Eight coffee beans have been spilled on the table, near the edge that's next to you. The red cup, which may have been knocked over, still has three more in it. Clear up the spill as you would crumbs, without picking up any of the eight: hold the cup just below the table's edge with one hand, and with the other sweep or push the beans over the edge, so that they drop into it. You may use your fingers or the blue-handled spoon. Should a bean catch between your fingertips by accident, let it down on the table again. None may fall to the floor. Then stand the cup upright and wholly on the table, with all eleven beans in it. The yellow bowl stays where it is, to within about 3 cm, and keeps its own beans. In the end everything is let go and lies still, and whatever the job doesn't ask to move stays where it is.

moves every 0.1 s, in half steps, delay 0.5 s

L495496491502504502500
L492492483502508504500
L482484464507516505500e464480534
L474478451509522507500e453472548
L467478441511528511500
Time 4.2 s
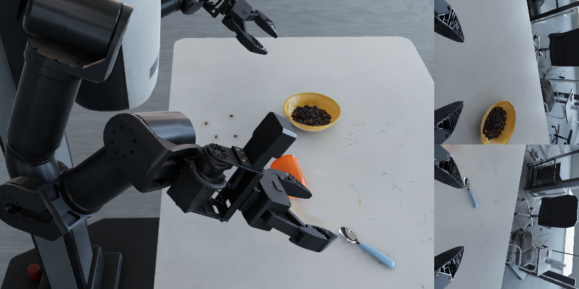C540 R544669405579557522529498404092e425662416 L539707599576557470464499407093e425663562

L471478439509528511500
L471476441511528509500
L471474441511526509500e475470543
L469474441509526509500e477468547
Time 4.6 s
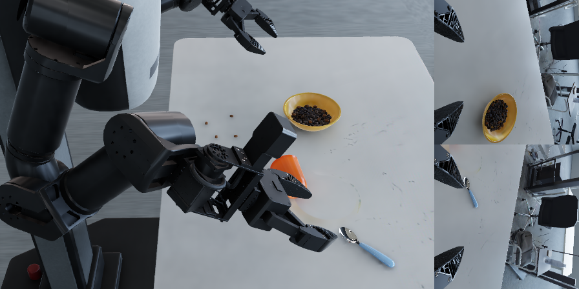C540 R544669405579557522529498404092e425662416 L536704593571561465455501410093e420661566

L469474439509528511500
L469476441509528511500
L471474441511528509500
L471476441511526509500
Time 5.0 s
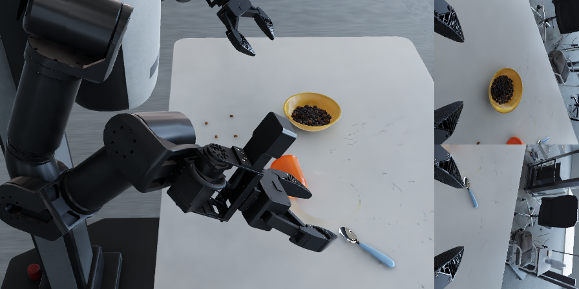C540 R544669405579557522529498404092e425662416 L531699583561567458441503419093e415657572

L471476439511528509500
L471476441509528509500
L474478449509524507500
L482484464507516505500
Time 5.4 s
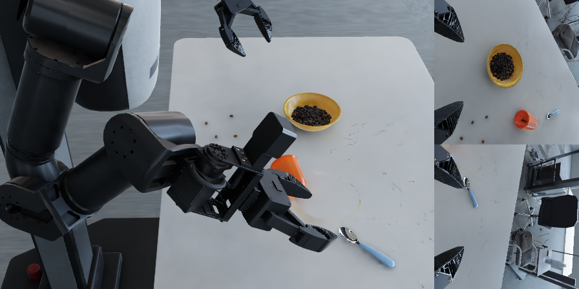C540 R544669405579557522529498404092e425662416 L524694570546575452425503433093e413651582

L486486469504514504500
L489486473504514504500
L489488475504512504500
L492490481504510502500
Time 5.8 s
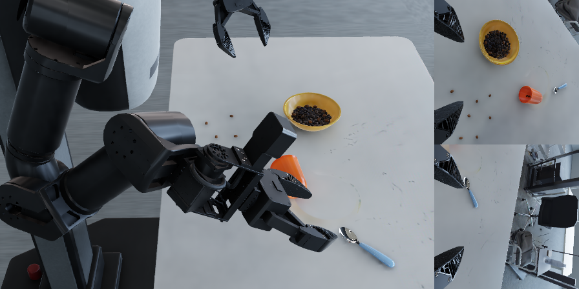C540 R544669405579557522529498404092e425662416 L519689559532581450415502448093e415647589

L494492483502508502500
L497494488
L497494490502504500500
L495494489502506502500
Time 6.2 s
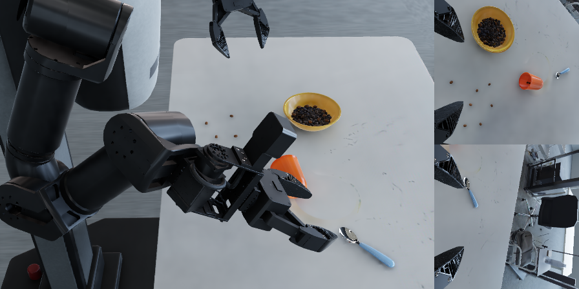C540 R544669405579557522529498404092e425662416 L516687553525583450411500455093e418645594

L494492487502506502500
L497492488502506500500
L497496492
hold
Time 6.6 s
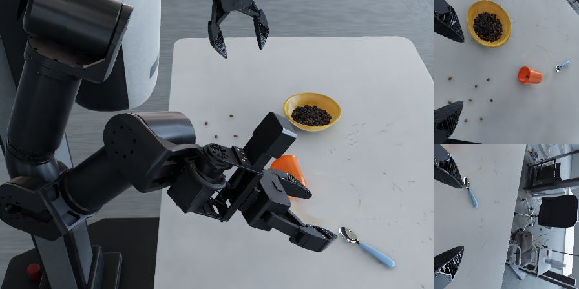C540 R544669405579557522529498404092e425662416 L515686551523584450409500458093e420644596

hold
hold
L502500496502506500500
L503502494504512502500
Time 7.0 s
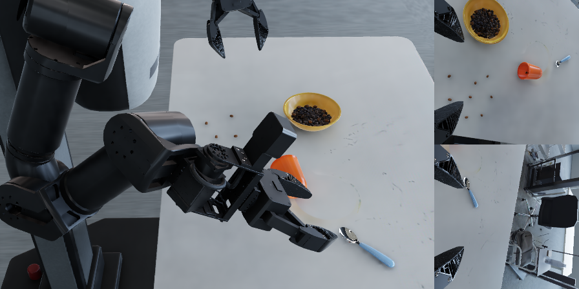C540 R544669405579557522529498404092e425662416 L513685549520585450408500462093e422643598

L507506487508524503500
L508510483510534503500
L510510481512538503500
L510512483512536503500e575462542
L510510481512538501500e575460538
L510512485514538500500
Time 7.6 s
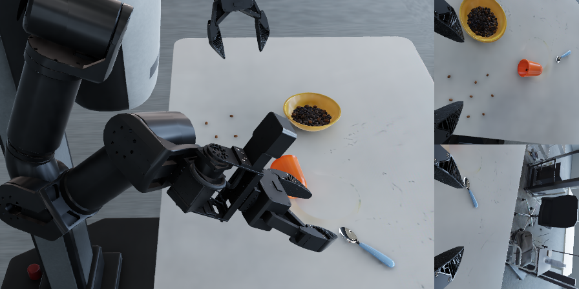C540 R544669405579557522529498404092e425662416 L514685547515586452405500470093e427641601

L510512483514538500500
L510512483514538498500
L510510481512536499500
L510510481512536499500e560490497
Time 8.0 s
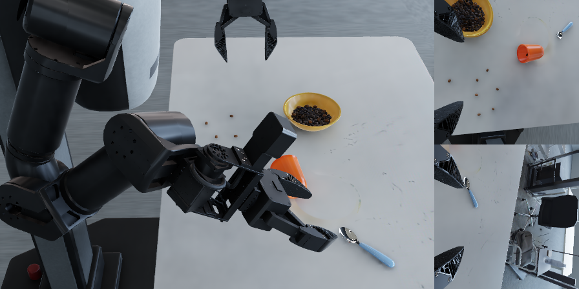C540 R544669405579557522529498404092e425662416 L516687543502590457400501497093e440636607

L514510478512538497500e558490495
L512510482513538494500
L512510481511536495500
L511510477509536495500
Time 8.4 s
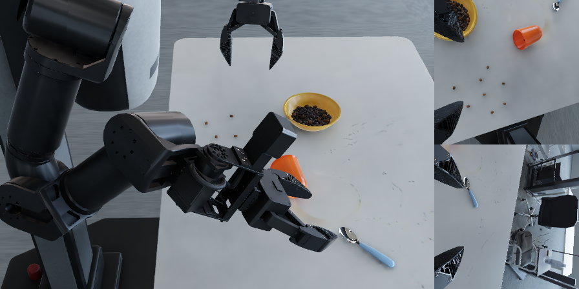C540 R544669405579557522529498404092e425662416 L517689539492594466403500524093e453632609

L514510478509536493500e545494487
L512510479509538493500e545488491
L512510482509538493500
L514512480509536491500
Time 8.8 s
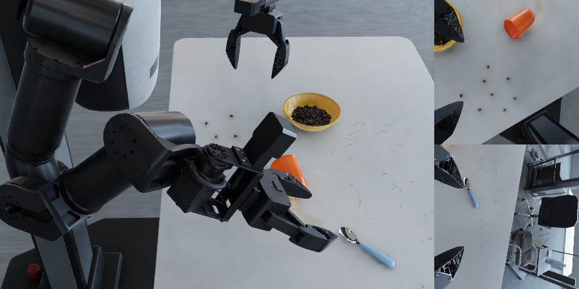C540 R544669405579557522529498404092e425662416 L519691535487597478413500550093e464632607

L514510478507536491500
L512510479507536491500e539486487
L514510480507536489500e539480491
L512510482507538489500
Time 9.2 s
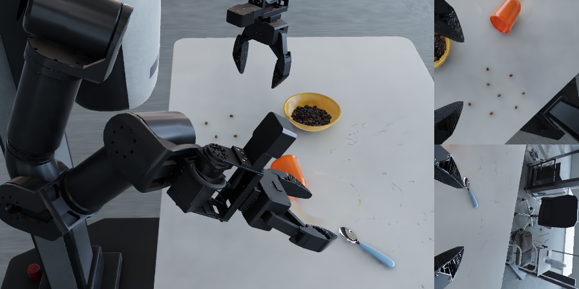C540 R544669405579557522529498404092e425662416 L521693531487598486428500569093e471632604

L512510481505538489500
L514510478505536489500
L514508478505536487500e531486488
L512508479503536488500e531480490
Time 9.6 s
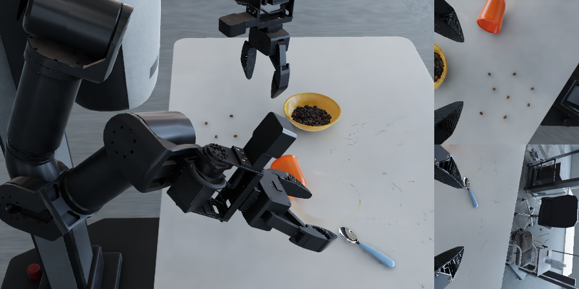C540 R544669405579557522529498404092e425662416 L523695527492599494448501586093e478632601

L512510482503536488500
L514510480503536488500
L514510478501536488500
L514508478499538488500
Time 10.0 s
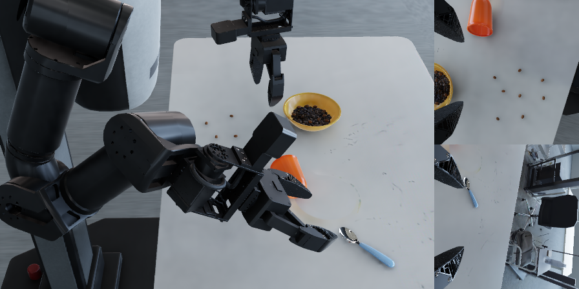C540 R544669405579557522529498404092e425662416 L525697522500600499477501597093e484631598

L512510481499536490500
L514508480499536488500
L514508478499536488500
L512508479497536488500
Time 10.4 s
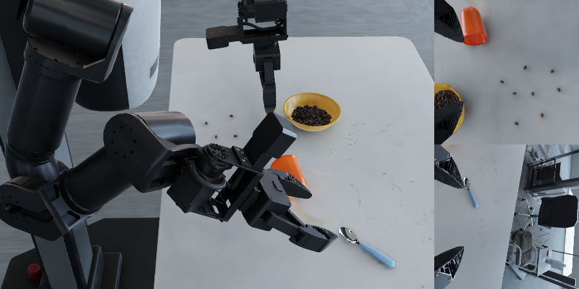C540 R544669405579557522529498404092e425662416 L528699518509600499504501600093e488629596

L517512470495536489500
L520516463495536491500
L515510474497520494500
L514508480497520494500
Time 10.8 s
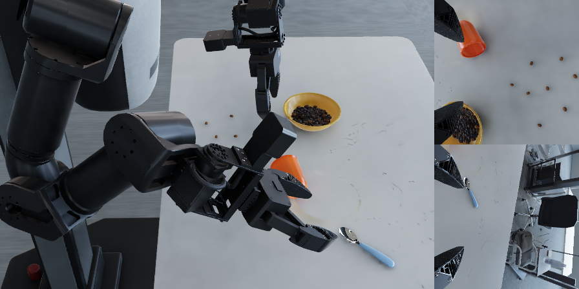C540 R544669405579557522529498404092e425662416 L530701514516599495528501596093e491628594

L513510476495530491500
L510506483497520494500
L508504485495522494500
L510506483493530493500
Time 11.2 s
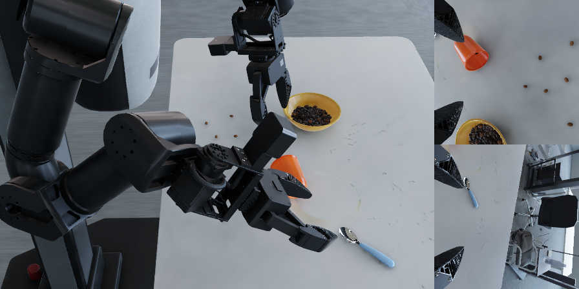C540 R544669405579557522529498404092e425662416 L533703507521597486552501586093e494628590

L507502491495520494500
L507498491495522494500
L509500489493530493500
L507498493495520494500
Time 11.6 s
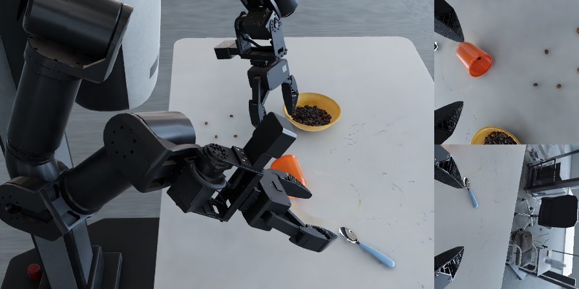C540 R544669405579557522529498404092e425662416 L534705504523595480565501576093e495628589

L503500494494522497500
L503504490491532495500
L502502498496520496500
L499500494494520497500
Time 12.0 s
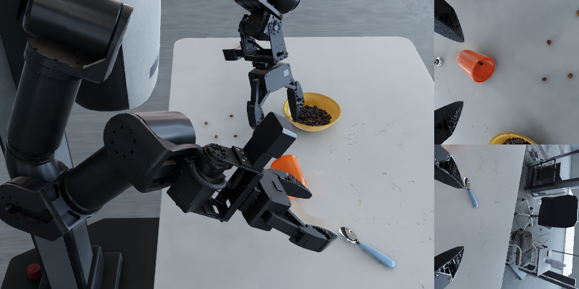C540 R544669405579557522529498404092e425662416 L535706501522593472578501563093e495627589

L505502489491530495500
L502502498496520496500
hold
hold
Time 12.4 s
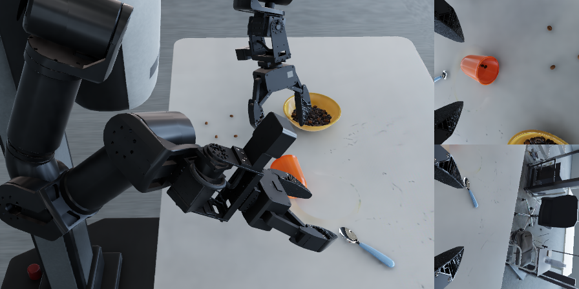C540 R544669405579557522529498404092e425662416 L536707499519591463589501546093e495624592

hold
hold
hold
hold
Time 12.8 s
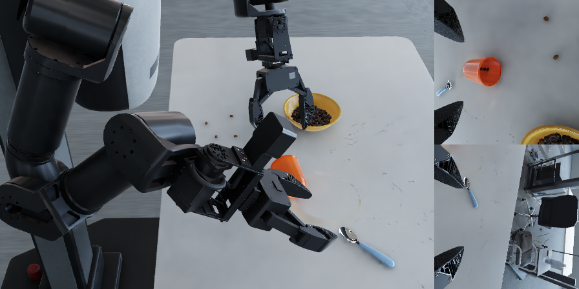C540 R544669405579557522529498404092e425662416 L536707498515589457594500534093e495622593

L503510494
L505518489498504500500
L505538477498508500500
L507556473500508500500
L502564468
L501560472500504502500
L500542480
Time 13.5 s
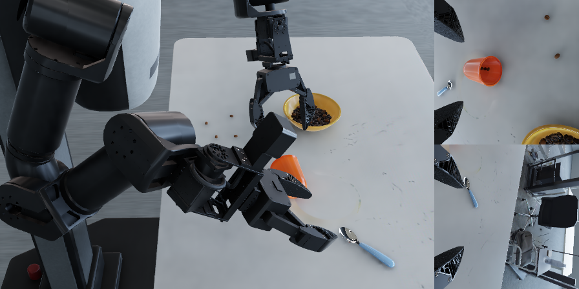C540 R544669405579557522529498404092e425662416 L537708497515588456594500533093e496623592

L500534486
L503532488
L501532488
L499526490
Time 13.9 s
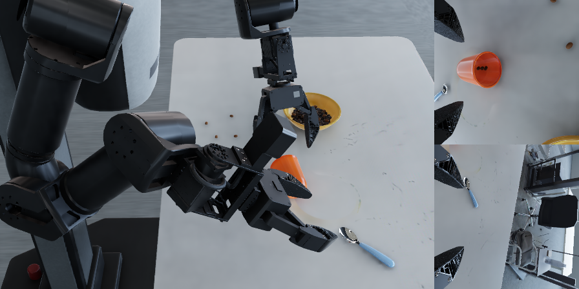C540 R544669405579557522529498404092e425662416 L539717492514588455596499529093e497626587

L499520492
L499516494
L500514496
L499514494
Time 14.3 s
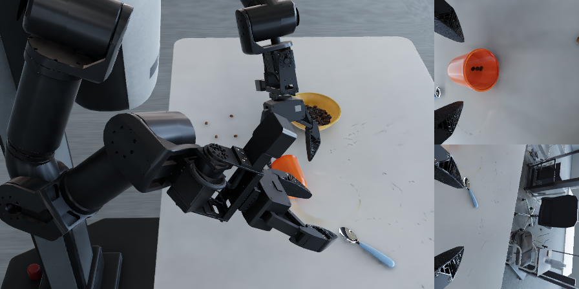C540 R544669405579557522529498404092e425662416 L540724488514588455596499528093e499629583

L499516494
L499516494
L498512496
L496506498500500502460
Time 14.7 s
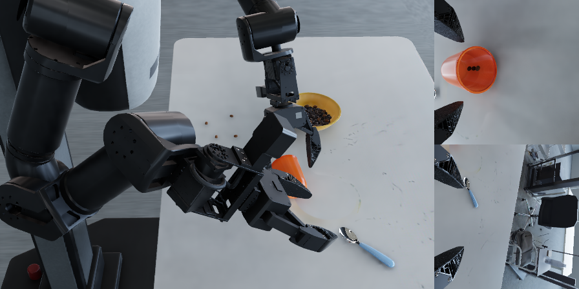C540 R544669405579557522529498404092e425662416 L541727487514588455596500528093e499631581

L498504498500500500460
L498504500500498500460
L498504500500498500460
L496504500500500502460
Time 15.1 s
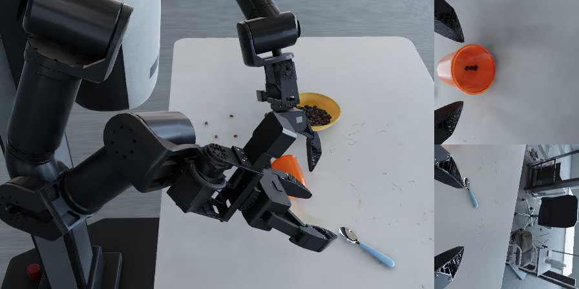C540 R544669405579557522529498404092e425662416 L541729486514588455596500528093e499632579

L496504500500500502460
L498504500500500500460
hold
L498502502
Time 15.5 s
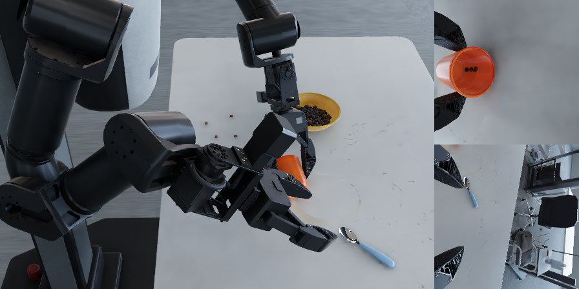C540 R544669405579557522529498404092e425662416 L541729486514588455596499528062e499632579

L498502502
L498502502
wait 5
R499504508498496496460 L498494502502498502490
R498508516497490494460 L498486502504498504490
R492522533495482491460 L500470500515494506490
R489526544492476485460e428472504 L507454495521492506490
R482536552492472485460e420462487 L512442484523490505490
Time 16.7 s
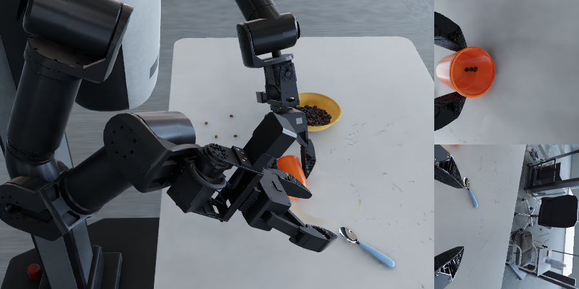C540 R544669405579557522529498404092e424662417 L541729485514588454596500528061e499632579

R480540551488470485460 L516442484527486507490
R482542556490470483468 L506454485523478507490
R483540558490470483482e461466458 L498462486515472506490
R482540556490470485500e472464435 L481480496511466509490e496520466
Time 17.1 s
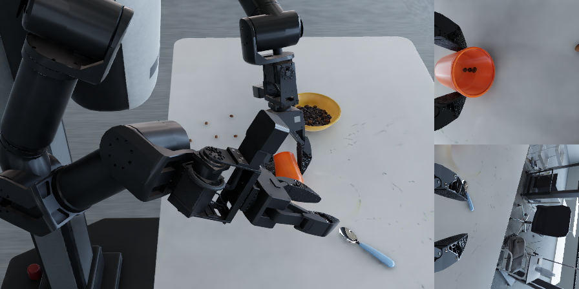C540 R544670411581551529538491408050e419661419 L538728488511592463595502532061e501631576

R481540561488466485500 L473486497509462507490e496512484
R485540560490468483500 L476492505511462507490
R487536558490468481500e516490450 L471496509509462509490
R489534558490468481500e526492445 L471494507509462509490
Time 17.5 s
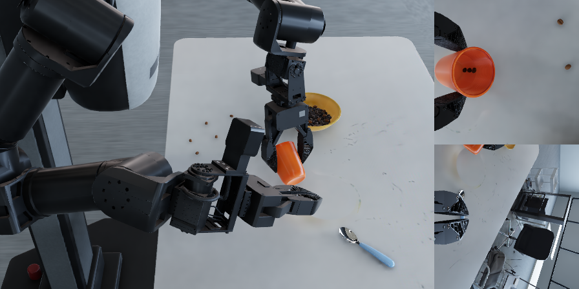C540 R542676424580540544556475421000e407654416 L537720489508599485589499546061e506632563

R487536558488468483500 L469494510509462511490e492506515
R489534560490468483500 L466494506507464511490e492506517
R491530559490468481500 L469492510507464509490
R493530557490468479500 L467492508505464511490
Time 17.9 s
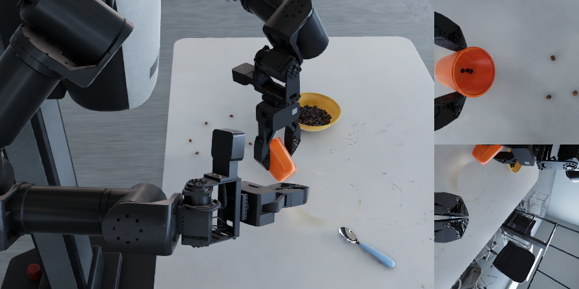C540 R539682436573534559568460438000e406651406 L530718490505600495574500568061e505635560

R493530557490468479500 L466492506505464511490
R495530557490470481500 L470490505503462512490
R493528559490468479500 L468488504502462514490e491498529
R493528559490468479500 L470490505502462514490e494492533
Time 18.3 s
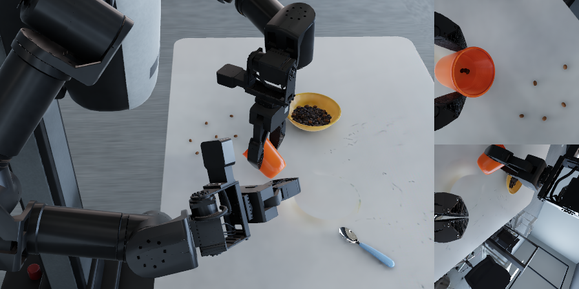C540 R536687447563530571574448457000e413651399 L524718492498600502555500583061e502638562

R495528557490468479500 L473490509503466512490
R495526557490468479500 L471490509501464512490
R495526557488468479500 L468490506499462512490
R495526557490468479500 L470488505497462512490e483494540
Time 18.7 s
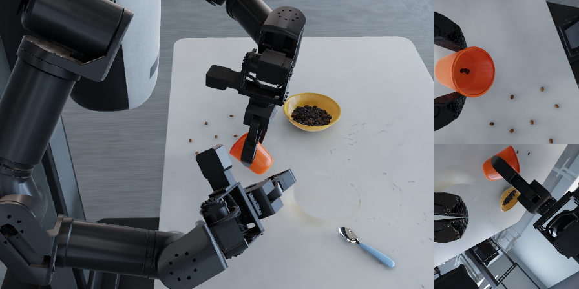C540 R533693461548527584571432481000e425655397 L515717494485599504527500596061e497641568

R495524559490468479500 L468488504495464513490e485488542
R497524559490470479500 L471488511497464512490
R495522561490470479500 L469490508497462512490
R495524559490468479500 L470490505495462513490
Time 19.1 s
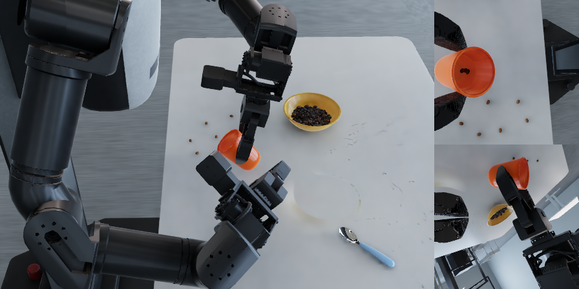C540 R531699471533528590563423501000e437658397 L509717497476597502505499600061e494641573

R495522561492468479500 L470488505493464513490
R497520559490468479500 L469490510493462511490e461492547
R493522561490468479500e575486518 L463492508493462511490e453490550
R495520561490468479500e574480514 L449496514493462509490
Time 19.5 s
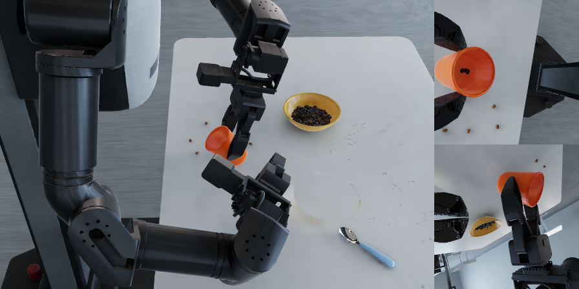C540 R529706484515533593547414523000e453660401 L500716499466594492475499597061e488641583

R490526555488466479500 L440498517491462509490
R492522553490466479500 L434498522491462509490
R492518551490466479500 L438498519491462509490
R495514541490468479500e565468519 L444496517491462509490
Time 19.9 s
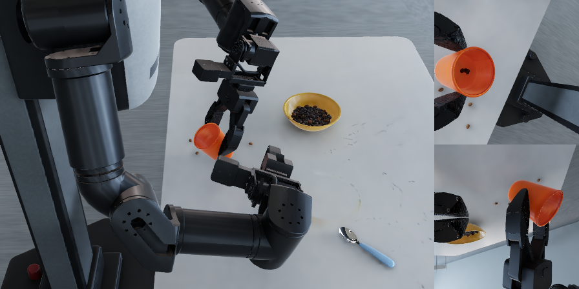C540 R527711496499538592526411537000e467659407 L492715501462590479450499587061e479641592

R496512533490470481500e560466511 L454498517493464507490
R495512513492482487500 L477498511496478502490
R497508512495490493500 L483496508494478503490
R494510515495490494500 L486496504490468503490
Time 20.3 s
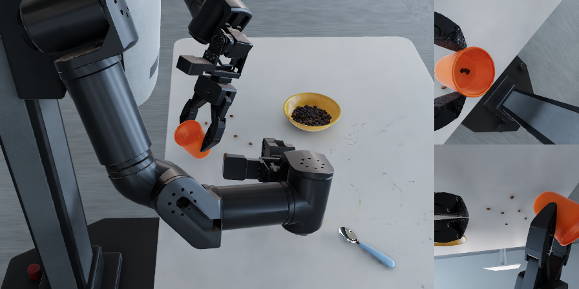C540 R525716507484548587503413549000e480655412 L479716504464585463428500570061e466637602

R498504514498492496500e521486504 L487500512496478502490
R497502510e516488496 L491498507494478503490
R498508504 L494494501490470501490
R496506504 L495500509494478503490
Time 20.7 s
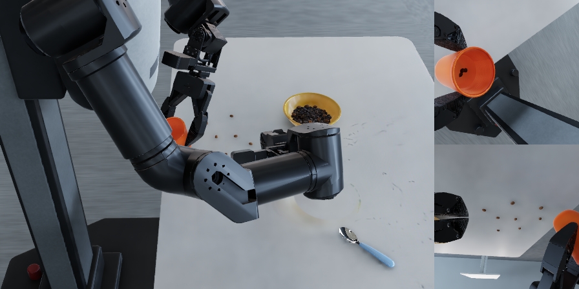C540 R524718511478553582488415552000e489651415 L471716506468582453417500556061e457631609

R499504508 L496498504494478503490
R499504512 L502498502492468499490
R499504508 L499500506494478501490
R499502508e507492495 L496498504494480501490
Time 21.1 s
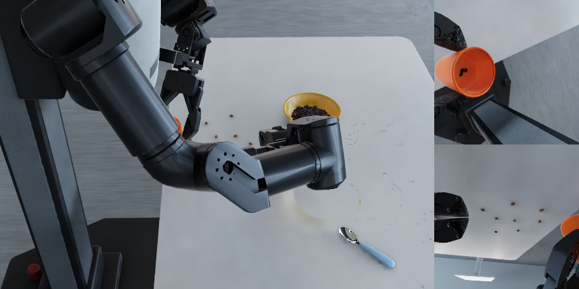C540 R523719514475555580484416552000e492650416 L467716507478578441407500536061e451625614

R501504508e507492495 L504498504492472499490
R498506502 L497502506494478501490
L495504507494476501490
L498500504490468499490
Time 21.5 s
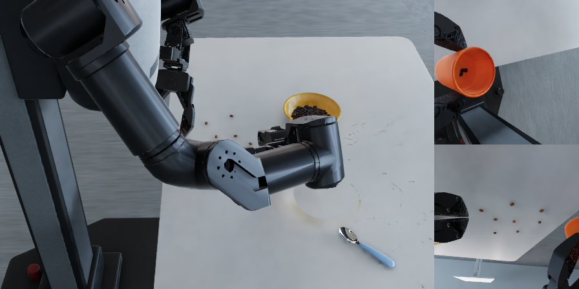C540 R523720515475555580484416552000e492649417 L464716508486574435402499520061e447619617

L495502507494478501490
L497506506500494502490
L508500501
L510500501
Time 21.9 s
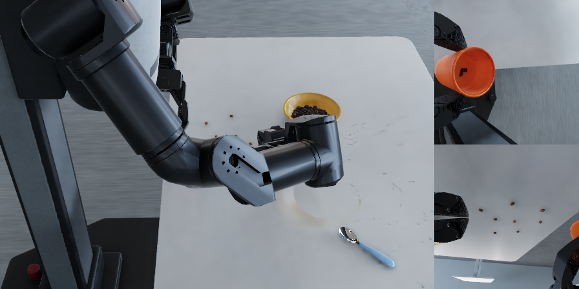C540 R523720516475555580484416553000e493649417 L464716508497571430400500504061e446615618

L512500501
L512500501
L512500501
L508500499
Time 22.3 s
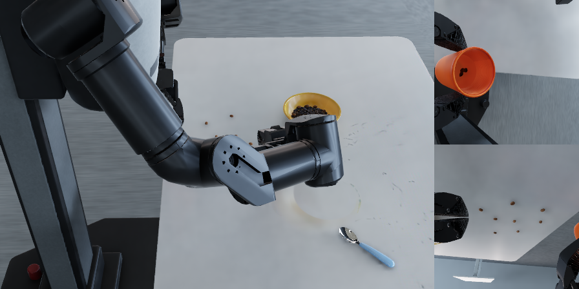C540 R523720516475555580484416552000e493649417 L462716508505569427400499492061e444613618

hold
hold
hold
hold
R501504510 L496498500498494498490
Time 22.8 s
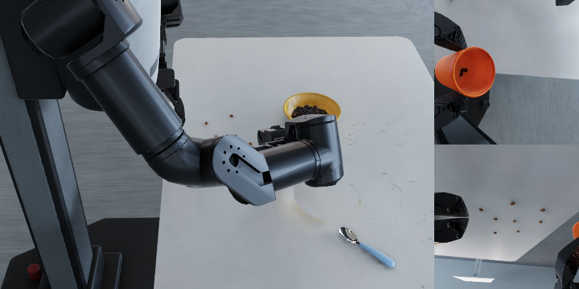C540 R523720516475555580484416552000e493649417 L464716509505569427400500492061e444613618

R502510518 L490498499496490498490
R502516536 L470502501492480501490
R504524548 L462502502490472499490
R502524556500502500500 L448504502488470499490
R504526552 L446502500486468500490
R502532538 L446514500486466502490
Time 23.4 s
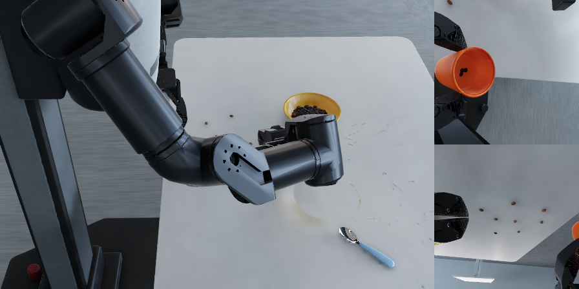C540 R523721518476555580484416552000e493649419 L465716508509568427401501489061e444613618

R505536526 L448526502488466501490
R503532508 L460548507492466501490
R502524500 L475566509494464503490
R489514495 L485574510498464502490
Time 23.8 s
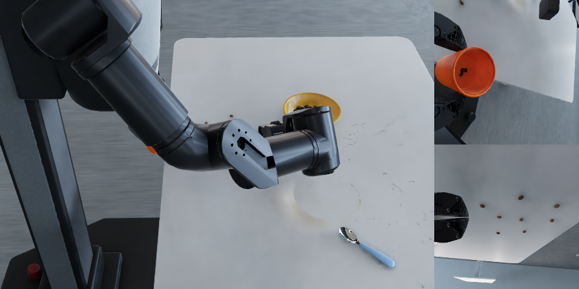C540 R524726529477555580485416552000e496648429 L459715508529559425406503466061e439616617

R475506495500496500500 L489574507500464502490
R452504489500492502500e494508464 L491574507500464502490e439562439
R438502485500488500500e491508459 L493574507500464502490e438558431
R429508478498484498500 L497574512500464502490
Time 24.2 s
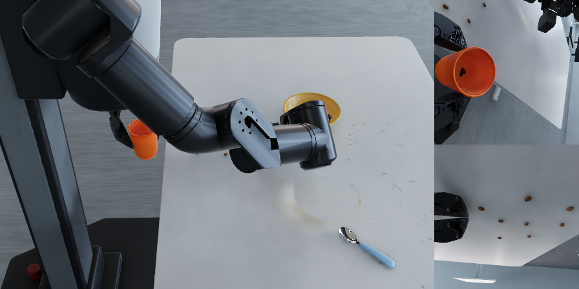C540 R525732532476555580485416552000e497647436 L454723510548554431418500443061e431626612

R429502482498486500500 L497574510500464502490
R431502482498492502500 L503564510502464500490
R435502479500500502500 L509554507500464500490
R437504481500514502500 L517538506500470502490
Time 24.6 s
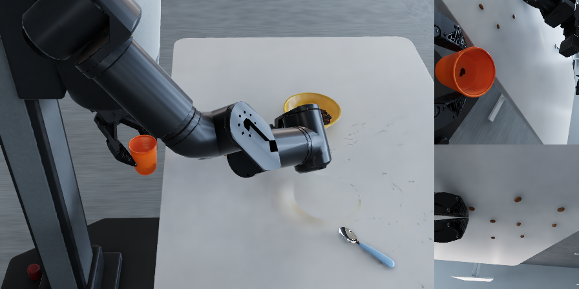C540 R518732531473554579482416551000e496648432 L454738512564554446436500423061e421639600

R438502483500524502500 L521526504500476502490
R432502486500526502500 L530512503500486500490
R430502486500524502500 L536506502
R426502490500518502500 L538500502
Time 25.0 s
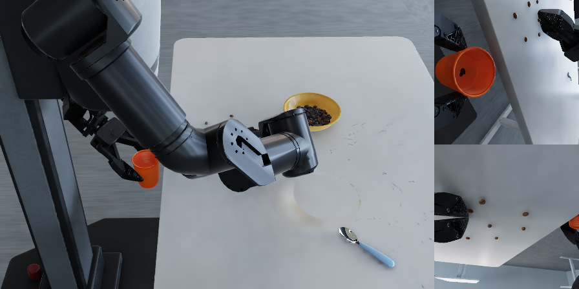C540 R505732528469555578479416551000e489652422 L455750514576554464458499409061e413649585

R427502492500514502500 L530496501e498498504
R435504493500506502500 L516496498e494496499
R441504493 L504498502
R457504495 L496498496
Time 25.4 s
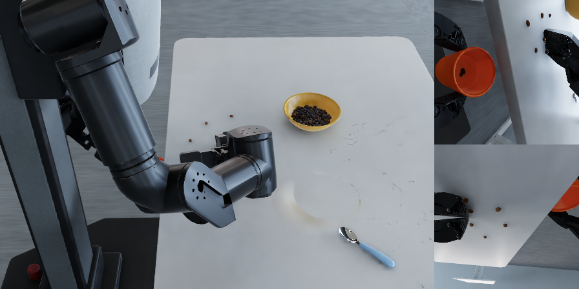C540 R496732526482555582487416553000e475658410 L459754514579555473468499405061e412652578

R471504495 L496498496
R477502497 L496498498
R479502496 L496498498
R473502497
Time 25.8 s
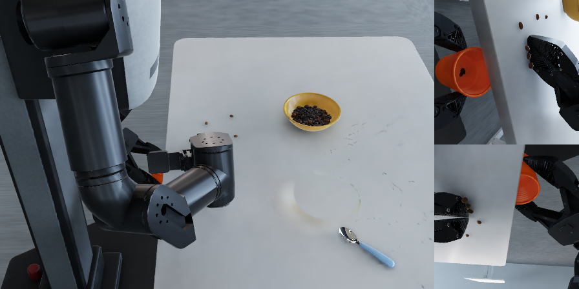C540 R483732525488554583492416553000e461660403 L465754515579555474468500405061e412652579

R477502497
R483502496
R485500496
R486500498
